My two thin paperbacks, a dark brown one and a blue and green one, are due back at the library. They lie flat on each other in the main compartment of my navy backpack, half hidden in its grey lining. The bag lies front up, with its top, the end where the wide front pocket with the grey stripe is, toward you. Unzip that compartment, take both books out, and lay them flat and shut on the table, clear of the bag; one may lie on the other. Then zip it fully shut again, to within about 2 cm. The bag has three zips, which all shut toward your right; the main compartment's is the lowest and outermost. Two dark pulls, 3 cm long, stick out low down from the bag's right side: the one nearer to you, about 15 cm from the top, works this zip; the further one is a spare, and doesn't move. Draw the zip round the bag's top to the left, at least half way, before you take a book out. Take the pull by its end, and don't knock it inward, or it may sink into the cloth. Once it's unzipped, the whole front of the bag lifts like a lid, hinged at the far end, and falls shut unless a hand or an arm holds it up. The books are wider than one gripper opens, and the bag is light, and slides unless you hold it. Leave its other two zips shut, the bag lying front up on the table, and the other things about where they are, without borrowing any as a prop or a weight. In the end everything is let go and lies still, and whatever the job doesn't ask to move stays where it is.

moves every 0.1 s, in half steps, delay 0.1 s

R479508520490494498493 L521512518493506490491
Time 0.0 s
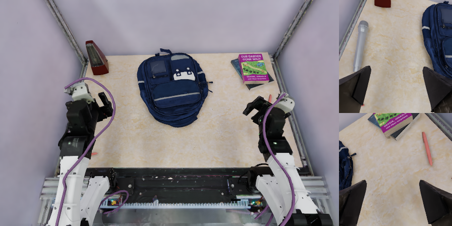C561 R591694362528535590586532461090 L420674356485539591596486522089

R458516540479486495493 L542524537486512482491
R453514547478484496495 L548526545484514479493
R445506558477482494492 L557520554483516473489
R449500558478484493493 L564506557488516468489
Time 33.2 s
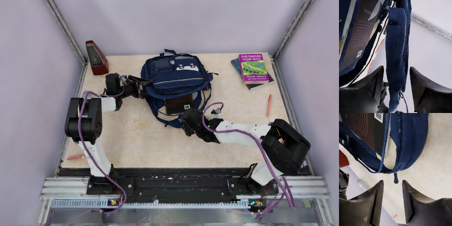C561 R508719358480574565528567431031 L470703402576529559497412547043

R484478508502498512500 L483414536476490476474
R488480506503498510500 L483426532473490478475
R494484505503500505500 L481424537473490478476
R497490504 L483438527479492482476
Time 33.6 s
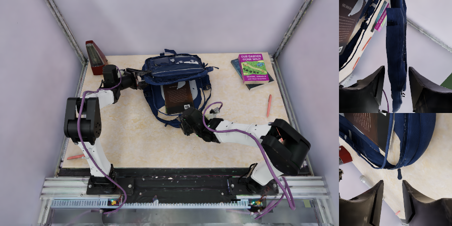C561 R505718358476573565525569432031 L469693408576528559488417554040

R501492502 L482448523482492482490
R503494501 L484454522485492483490
R503496501 L483452524485492483490
L483454524485492483490
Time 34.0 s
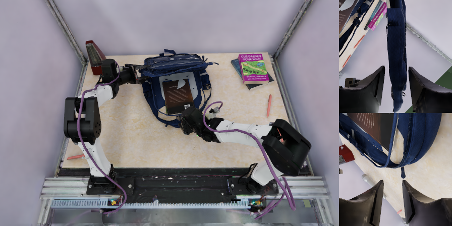C561 R505716359475572565524570433031 L469688411576529559484421559040

R503504501 L482458523487494484490
R504504500 L482462523488494486490
R504504500 L482462523490494485490
R504504500 L482462523490494485490
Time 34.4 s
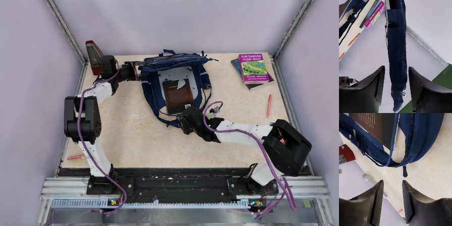C561 R505716359475571565524570433031 L469685413576529558480425563040

R504504500 L482466521491494487490
R504504500 L481468516494494488490
R504504500 L481472512494494489490
R504504500 L482476509495494491490
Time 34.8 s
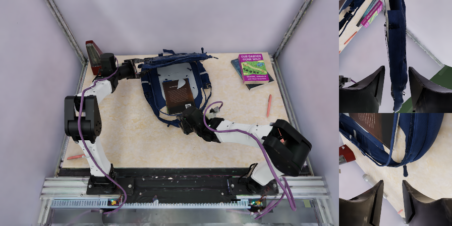C561 R505716359475571566524570433031 L468684415576529558478427565040

R504504498 L482476509497494490490
R502504499 L482476509497494490490
R501504497 L482476509495494491490
L484478508496496493490
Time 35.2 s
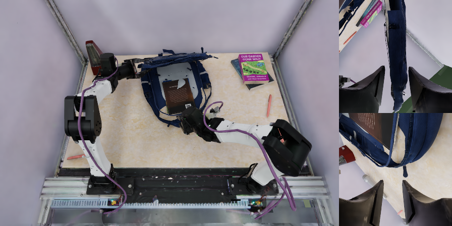C561 R505716359476571566524570433031 L468683415576529558478427565040

L488480506499496494490
L492486502
L501492497
L504494495
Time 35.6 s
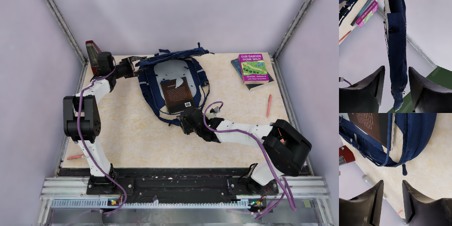C561 R506716359476572566524570433031 L466682417575528560473430566040

L504494495
L504494495
R489518522 L504494495
R477534546498504501500 L504494495
R473534548 L504494495
R463538558501504502500 L504494495
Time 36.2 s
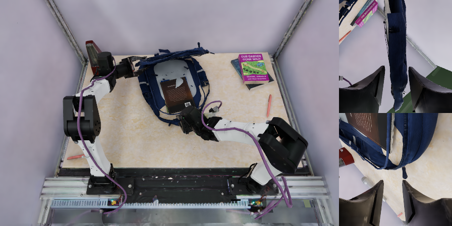C561 R505719362478573565524569431031 L466682417575528560473430566040

R456532559503502505500 L504494495
R456520554504502507500 L504494495
R466528543504500507500 L503494496
R476530528503498505500 L503496496
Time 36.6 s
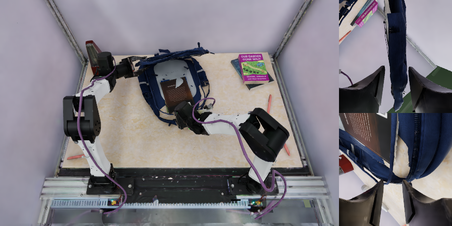C561 R501725370481573565522568430031 L466682417575528560473430566040

R481536519503498505500 L503496496
R482540514503496505500 L503496496
R484540508503496505500 L504496498
R488540506503496505500 L504494498
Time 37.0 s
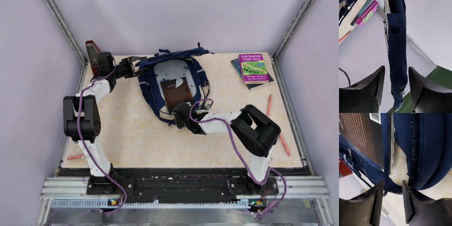C561 R499731372481573566521569430031 L466682416575527560473430566040

R490536507502496504500 L504494498
R496530509 L504496498
R498520522 L504496498
R497514533498494501500 L502496499
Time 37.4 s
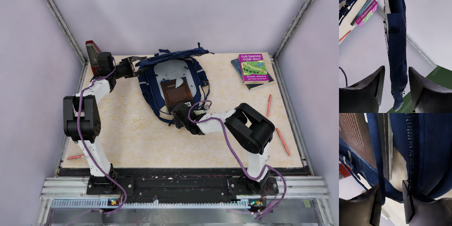C561 R498734374481572567519570431031 L466682416575527560473430566040

R492510545498492501500 L502496499
R486506550499492503500 L502496499
R485508549498490501500 L502496499
R486510546497490499500
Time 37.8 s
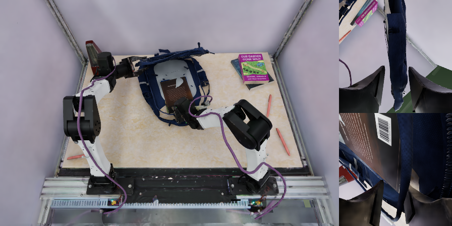C561 R499734382481571568518570431031 L466681416575527560473429566040

R488508547497490499500
R492508549499490498500
R493508547499492498500
R492508545499492498500
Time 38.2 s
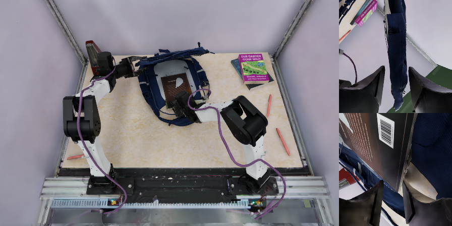C561 R498734390480571567518570431031 L466681416575527560473429565040

R492508545499492498500
R491508543500492500500
R493508531498492501500
R494508528498494501500
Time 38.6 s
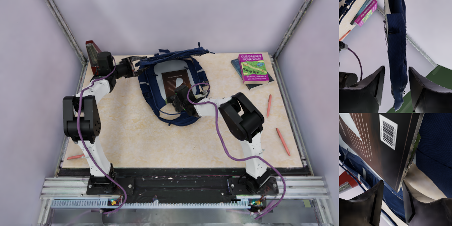C561 R498734397480571567519570431031 L466681416576527560473429565040

R492508524497492499500
R492508527499494498500
R496508522
R498506522
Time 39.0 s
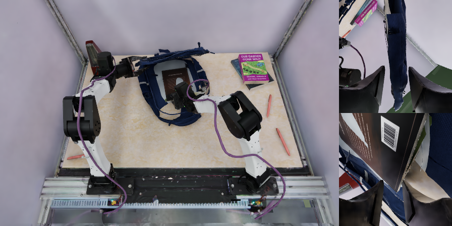C561 R497734401480572566519569430031 L466681416576527560473429565040

R499506521
R497506524
R498506526
R500506530
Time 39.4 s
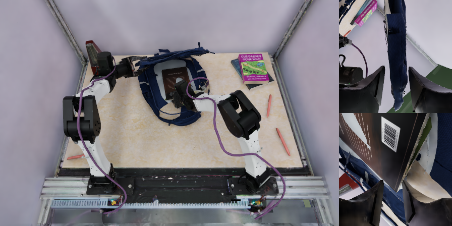C561 R497734402479573565520569430031 L466681416576527560474429565040

R503506528
R506506524
R507506521
R508506520
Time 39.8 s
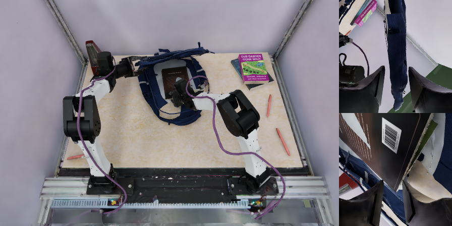C561 R496734403478573564521568430031 L466681416576526560474428564040

R508506520
R507506519
R507504519
R506502515
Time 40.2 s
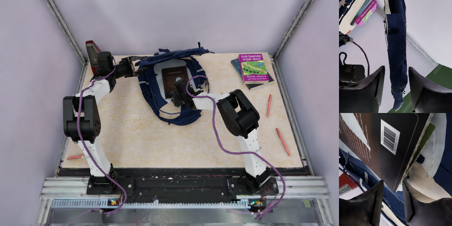C561 R496735404478573565521568430031 L466681416576526560474428564040

R500502504
R493502495
R491502491
R494502492
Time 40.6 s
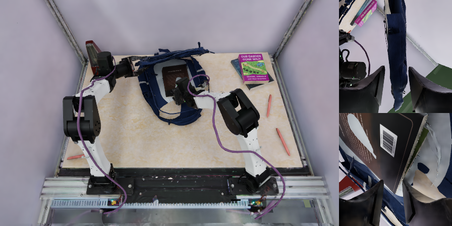C561 R498735407479572566520570431031 L466681416576526560474428564040

R497502495
R497502495
R497502495
R497502495
R497502495
R497502495
R497502495
R497502495
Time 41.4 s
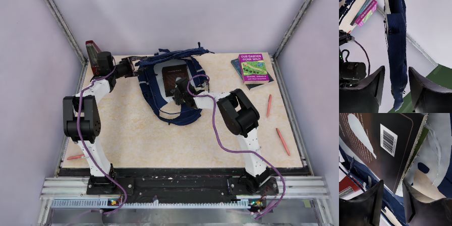C561 R498735407479572567520570431031 L466681416575527560474428565040

R497502495
R497502495
R497502495
R498502496
R498502496
R503484492
R508466489
R534462505
R559456521
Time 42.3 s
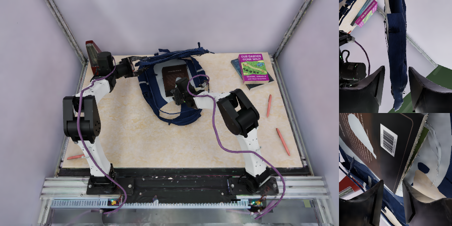C561 R498735407480572566521570431031 L466681416575527560474429565040

R557456522
R573458536
R579458542
R574458543503498505500
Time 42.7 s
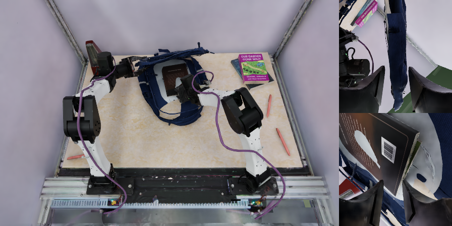C561 R504734409480574565522568430031 L466681416575527560474429565040

R582454550505500504500
R582450554507498505500
R572448551507498505500
R561456552507496505500
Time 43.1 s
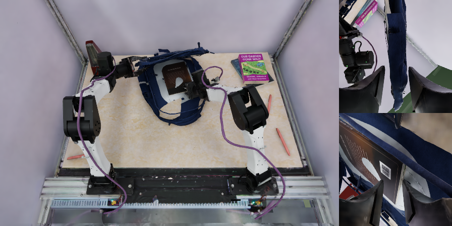C561 R516735415481575563521566428031 L466681416575527560474429565040

R550464553510496506500
R530478545510496506500
R518498535508496507500
R501510524507498505500
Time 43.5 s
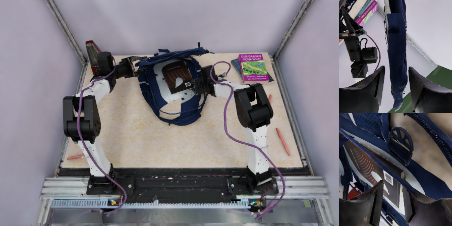C561 R524733420480574564521567429031 L466681416575527560474429565040

R495516516505498504500
R486516507
R477516499
R472516485
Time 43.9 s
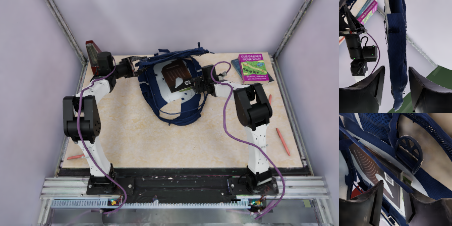C561 R524733423479571567520570432031 L466681416575527560474429565040

R467516472
R464516462
R469518458
R477518456494502501500
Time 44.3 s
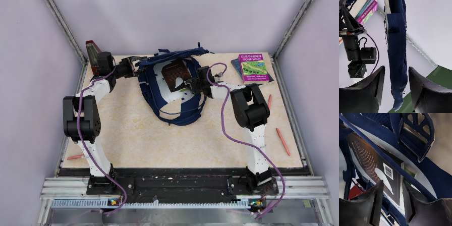C561 R518733422478570568521572434031 L466681416575527560474429565040

R476518449491502500500
R479518450488500499500
R479518450488498499500
R484518452487498498500
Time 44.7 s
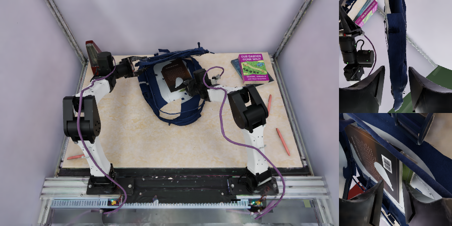C561 R515733419479568570519574435031 L466681416575527560474429565040

R489518454487498498500
R493520456486498498500
R490518455486498498500
R490520455486498498500
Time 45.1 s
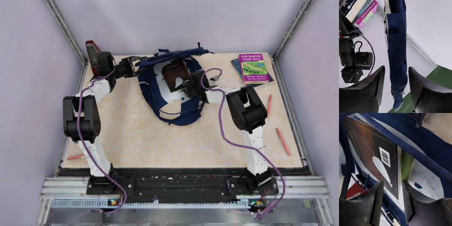C561 R512733418479567571519574435031 L466681416575527560474429565040

R489520454486498498500
R487518453486496498500
R493520456486496498500
R498520461485496497500
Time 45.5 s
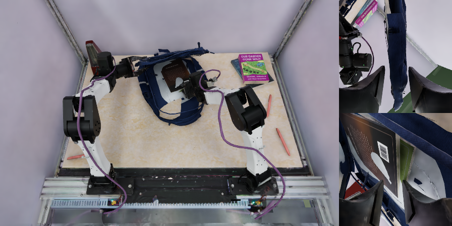C561 R510733416479567571518574435031 L466681416575527560474429565040

R503520462485496497500
R504518464485496497500
R504520464485496497500
R504518464485496497500
R504518464487496496500
R504516473489498497500
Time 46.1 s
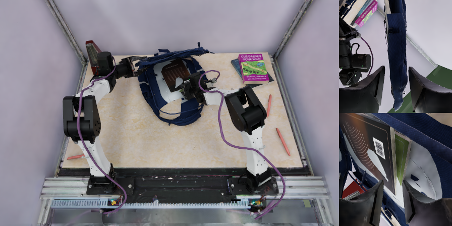C561 R510734414478569569519572433031 L466681416575527560474429565040

R503502489
R503502496
R504502498
R504502500
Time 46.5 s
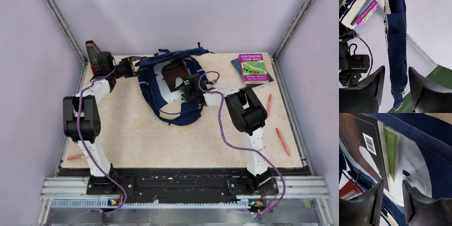C561 R510735411478571567520570431031 L466681416575527560474429565040

R504502500
R504502500
R503502501
R503502501
R503502501
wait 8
R505484497500498500500
R506468495500494500500
R508452489500490500500
R505436493503488501500
